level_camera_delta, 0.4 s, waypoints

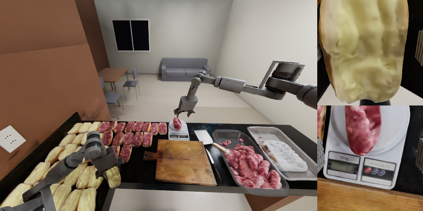R 179 502 621, -3 94 33, 99 -1 12, 73. L -258 660 302, -1 100 4, 84 -2 54, 75. Base. Camera 695, 0 55 83, 100 0 0

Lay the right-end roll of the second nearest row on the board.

R500500500499499500503 L500517499500500500491 B500500499
